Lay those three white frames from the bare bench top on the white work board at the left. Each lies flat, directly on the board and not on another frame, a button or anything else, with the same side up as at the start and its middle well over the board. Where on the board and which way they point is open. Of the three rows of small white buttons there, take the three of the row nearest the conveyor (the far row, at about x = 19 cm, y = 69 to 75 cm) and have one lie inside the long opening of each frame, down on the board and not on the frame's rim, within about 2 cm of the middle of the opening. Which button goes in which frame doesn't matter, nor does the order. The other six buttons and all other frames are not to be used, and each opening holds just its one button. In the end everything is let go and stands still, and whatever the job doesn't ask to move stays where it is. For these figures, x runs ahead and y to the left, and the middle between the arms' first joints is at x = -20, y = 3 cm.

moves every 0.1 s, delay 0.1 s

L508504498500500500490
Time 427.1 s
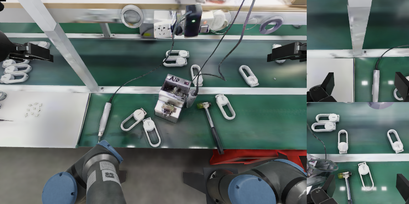C565 R594583324500587550600500499087 L411587329502588547600499497087

L515508496500500500490
L534517490500500500491
L547523486499499500500
L562530482
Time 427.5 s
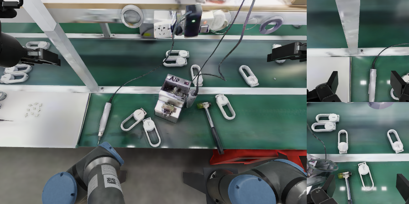C565 R594583324500587550600500499087 L421593326502589546600499497078

L565532482498498500500
L568534481497498500500
L568534480496497500500
L568535480496497500500
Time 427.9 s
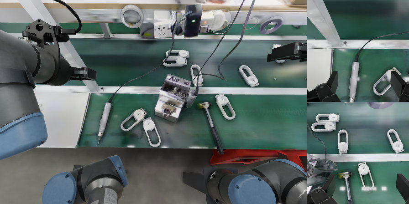C565 R594583324500587550600500499087 L445604319501590543600499500078

L567535480496497500500
L567535481495496500500
L567535481495496500500
L568535481495496500500
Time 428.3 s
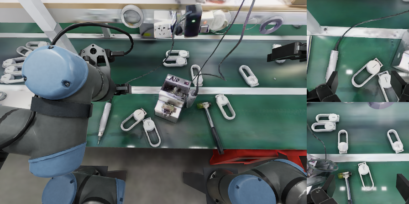C565 R594583324500587550600500499087 L470617312499592538600499505078

L568535480495496500500
L568534480496495500500
L568533482496495500500
L569533484497495500500
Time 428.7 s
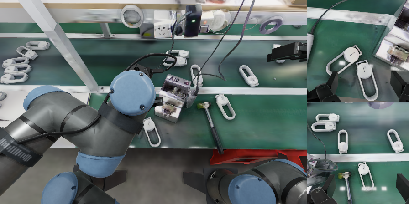C565 R594583324500587550600500499087 L494630305497594533599500510078

L569533486497495499500
L570533489498495499500
L570533491498495500500
L572532495499496500500
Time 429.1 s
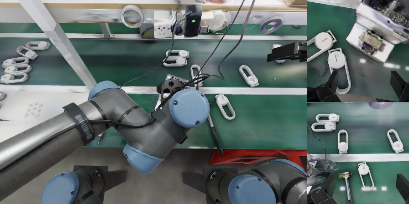C565 R594583324500587550600500499087 L520642301495596529599500517078

L572531497501496500500
L572530502505496501500
L572530505508496502500
L572529509510496503500
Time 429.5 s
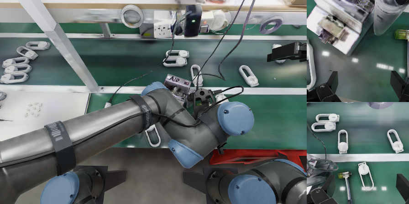C565 R594583324500587550600500499087 L546653301493594534598500522078

L572529512512497503500
L571527517513497503500
L570526520514498503500
L570524525512498503500
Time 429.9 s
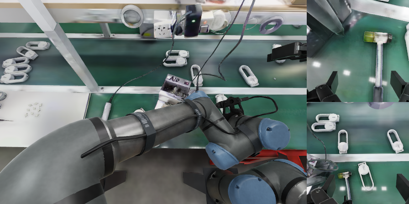C565 R594583324500587550600500499087 L569662306488588546597500525078

L569524527511498503500
L564522529507499502500
L559520528504499502500
L543515521
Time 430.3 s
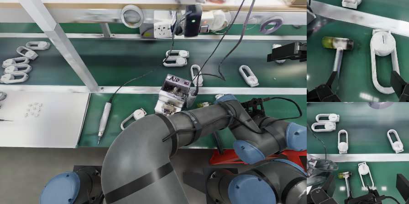C565 R594583324500587550600500499087 L596670317485581556596500527078

L530511515
L512506506
L505503503
L499501500
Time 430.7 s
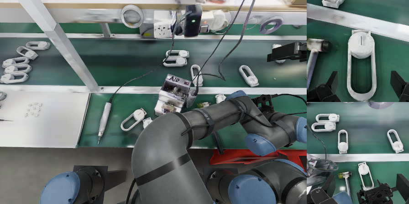C565 R594583324500587550600500499087 L603673321484581556596500527078

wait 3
L499507504
L497514508
L495528514501501500500
L494537515
L496534511
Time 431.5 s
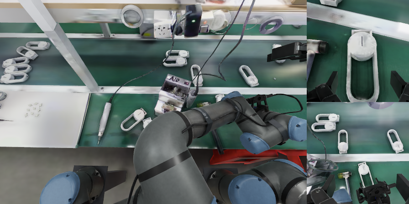C565 R594583324500587550600500499087 L602679324484581557596500527078

L498525506
L499513501499501500472
L499507501499501500472
L500502500500500500473
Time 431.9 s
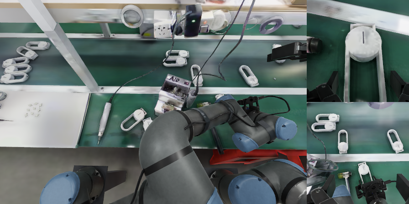C565 R594583324500587550600500499087 L601688326485581557597501526060

L501499500500500500490
L501499500500500500490
L500501499500500500490
hold
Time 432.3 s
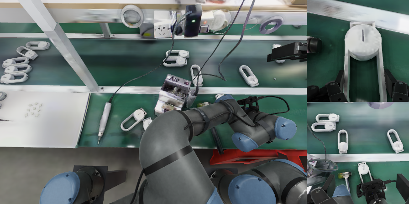C565 R594583324500587550600500499087 L601687326485581557597500526060

hold
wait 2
L501492498
L501483496
L500464490
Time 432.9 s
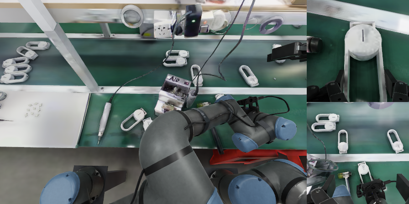C565 R594583324500587550600500499087 L601686326484581557597501526060

L500449485
L489449470500489499490
L478459458500479499490
L471472453501469499490
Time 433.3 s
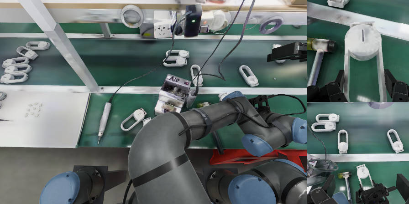C565 R594583324500587550600500499087 L599672318480581555594501533060

L471479455501467499490
L467485458501465499490
L462486459500465499490
L449486463500467500490
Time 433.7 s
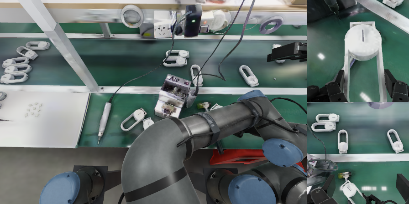C565 R594583324500587550600500499087 L585665300457581540569500573060

L439487465500469499490
L428489472501472500490
L426490477501473499490
L424492485500476500490
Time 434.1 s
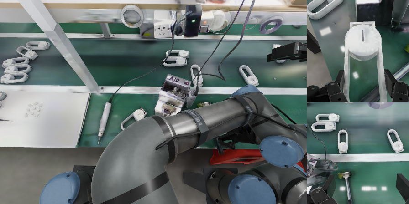C565 R594583324500587550600500499087 L564663289446581524542500591060

L423493489500478499490
L423496496500483500490
L423497499501487499490
L423499504500492500490
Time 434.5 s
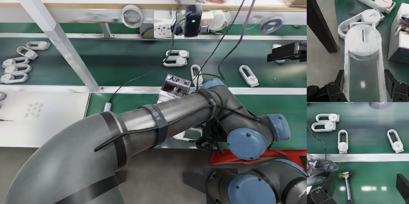C565 R594583324500587550600500499087 L533661285441581509516500599060

L423500506501494499490
L423501510500496500490
L423501511501496500490
L423501513500497500490
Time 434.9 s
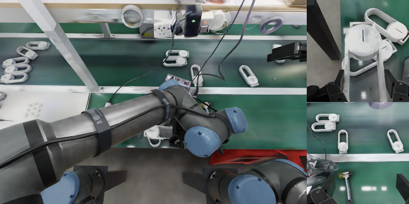C565 R594583324500587550600500499087 L508662287441581505510500600060

L423502514501497499490
L424503516500497499490
L424504516500497500490
L424504517
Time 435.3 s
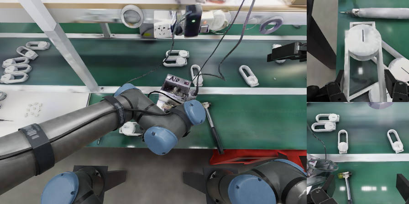C565 R594583324500587550600500499087 L476663293441581503505501600060

L424504517501498500490
L424504518
L424504518
L424505518500499500490
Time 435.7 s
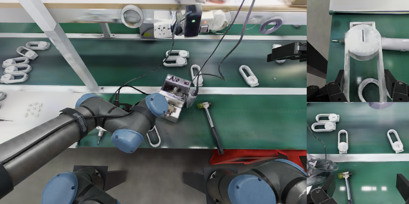C565 R594583324500587550600500499087 L449665300441581502504500600060

L424506517
L424507517
L424507516
L424509516
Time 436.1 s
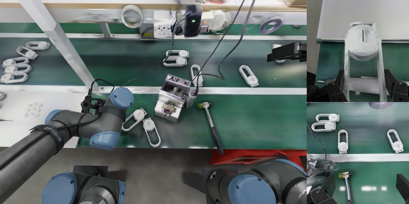C565 R594583324500587550600500499087 L421668306442581502503500600060

L424510515
L424513514
L425514513
L430516511
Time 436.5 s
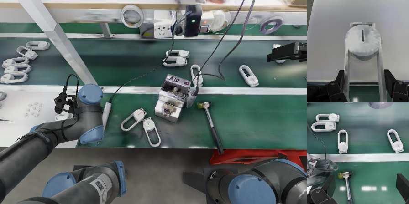C565 R594583324500587550600500499087 L393672311441581502503500600060

L435516510
L452513507
L466509505
L485504503
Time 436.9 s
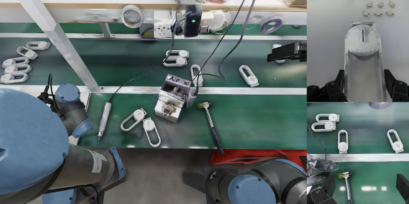C565 R594583324500587550600500499087 L376677314441581502503500600060

L493501501
hold
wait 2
L499504500
L500509500
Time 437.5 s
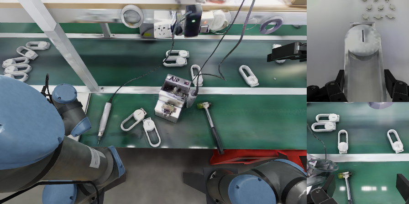C565 R594583324500587550600500499087 L373678314441581502503500600060

L500513500
L500512500
L500510500
L500508500
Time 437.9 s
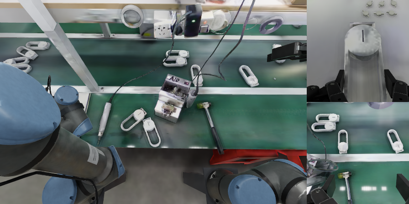C565 R594583324500587550600500499087 L373682315441581502503500600060

L500505500500499500518
L500502499500499500518
L500500499500500500518
L500500500500500500507
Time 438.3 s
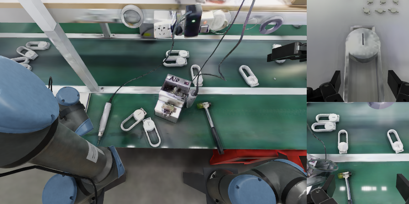C565 R594583324500587550600500499087 L373683314441581501502500600074

hold
hold
hold
hold
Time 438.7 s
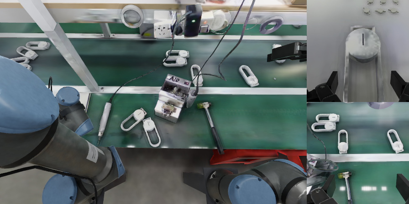C565 R594583324500587550600500499087 L373683314441581501502500600078

L500492500
L500485500
L507472500
L513466500
L535469499501497498500
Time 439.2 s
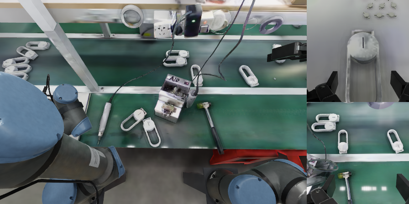C565 R594583324500587550600500499087 L374677314442581501502500600078

L551478498502494496500
L568491498504489491500
L571497498505486488500
L574502498506482484500
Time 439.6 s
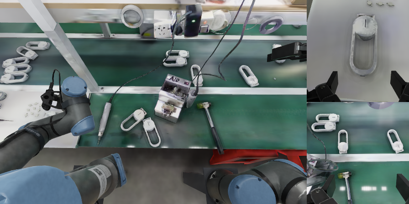C565 R594583324500587550600500499087 L397670313450586498490497600078

L574502497506480483500
L574502497507479482500
L575502498507478482500
L575502498507479482500
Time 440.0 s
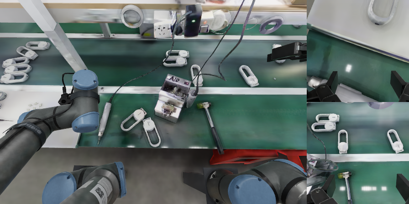C565 R594583324500587550600500499087 L424671312471596495464494593078

L574502498507479482500
L574502497506481484500
L574502498505482485500
L569502498504487489500
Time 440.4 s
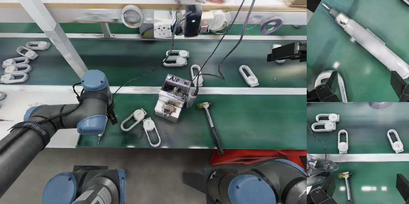C565 R594583324500587550600500499087 L447672311491600497444497583078

L563502498503490492500
L545501499502496496500
L531501499
L513500500
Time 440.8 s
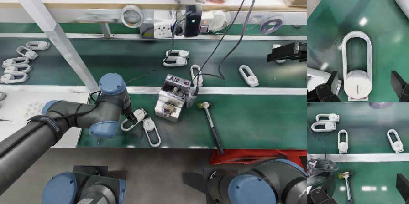C565 R594583324500587550600500499087 L469673311500600500435500576078

L506500500
hold
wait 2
L501509500500499500500
L501517499
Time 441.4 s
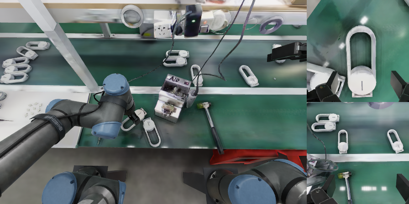C565 R594583324500587550600500499087 L470673311500600501435500576078

L501533498499498500500
L501541498
L501538498
L500526498
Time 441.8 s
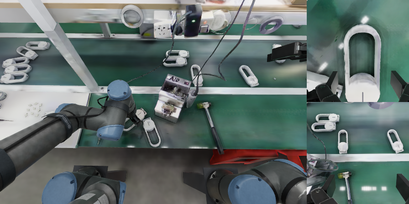C565 R594583324500587550600500499087 L471686311500600500434500575078

L500512499500499500472
L500505499500499500472
L500501499500499500473
L500501498500500501489
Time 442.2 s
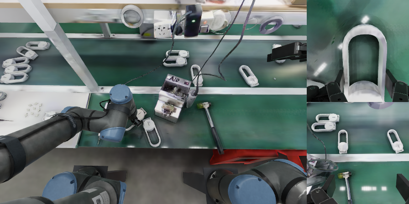C565 R594583324500587550600500499087 L471689311500600500433500574060

L500501499500500501489
L500500499500500500489
hold
hold
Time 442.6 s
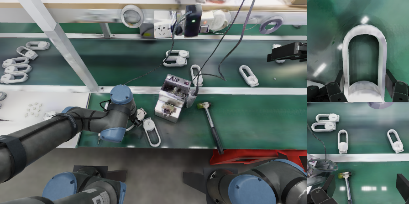C565 R594583324500587550600500499087 L471689310500600500433500574060

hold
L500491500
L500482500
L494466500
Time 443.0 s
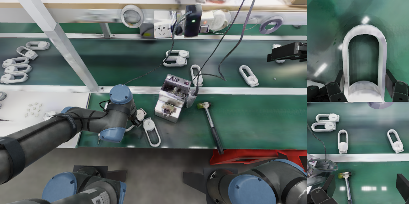C565 R594583324500587550600500499087 L471688310500600500433500574060

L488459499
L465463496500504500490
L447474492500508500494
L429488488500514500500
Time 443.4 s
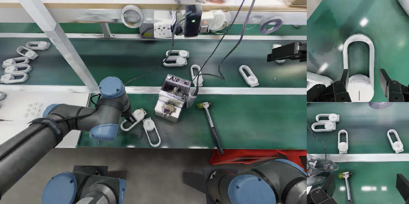C565 R594583324500587550600500499087 L460674308500600499436501577050

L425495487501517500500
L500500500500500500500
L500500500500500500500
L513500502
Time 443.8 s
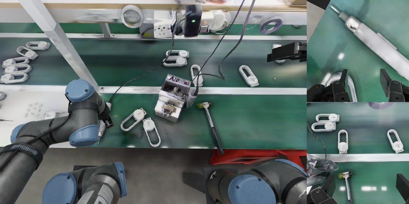C565 R594583324500587550600500499087 L451673306500600500442500582050

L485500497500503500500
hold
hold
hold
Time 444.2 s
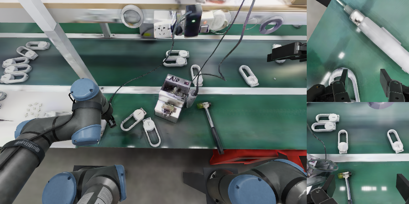C565 R594583324500587550600500499087 L447673306500600500445500583050

hold
L506500502500499500528
L513500503500497500528
L529501506500492500527
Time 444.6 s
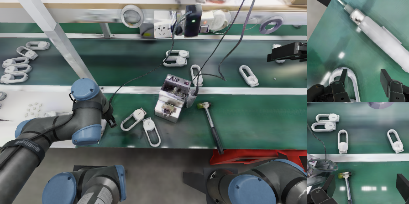C565 R594583324500587550600500499087 L449673306500600499443500582065

L540501508501487500513
L548502509501489500500
L548501509501493500500
L537501507
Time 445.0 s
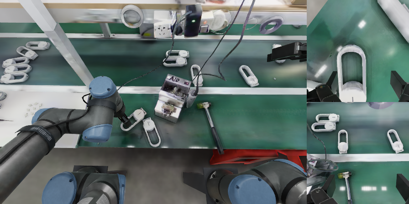C565 R594583324500587550600500499087 L462673309500600500434500575078

L526500505
L511501502
L505500501
hold
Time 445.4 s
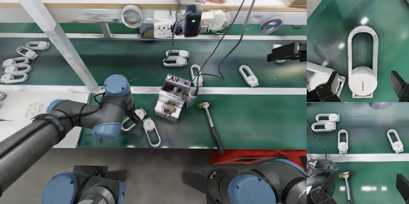C565 R594583324500587550600500499087 L471674310500600500433500574078

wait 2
L500509500
L500518500
L499533500
L499542499499501500500
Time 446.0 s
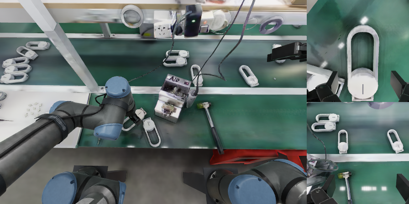C565 R594583324500587550600500499087 L471678310500600501433499574078

L499537499
L500527499
L500511500500500500472
L500506499500500500472
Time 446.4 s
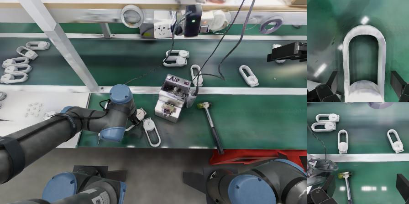C565 R594583324500587550600500499087 L470689310500600500434500575077

L500500500500500500474
L500500500500500500489
L500500500500500500489
L500500500500500500489
L500491500
L500482500
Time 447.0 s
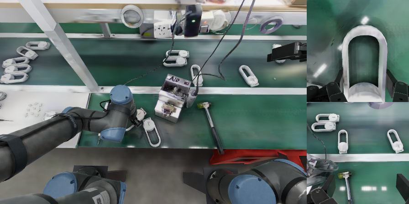C565 R594583324500587550600500499087 L470690310500600500434500575061

L495466500
L489458499
L466462495500504499490
L448474492500508499490
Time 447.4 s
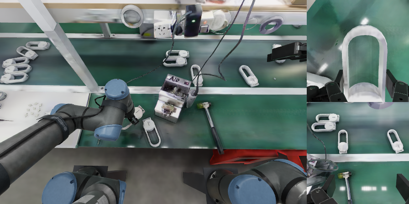C565 R594583324500587550600500499087 L466676309500600500434500575061

L429489488500513500490
L426496487501517500490
L421501486500521500490
L422502486500522500490
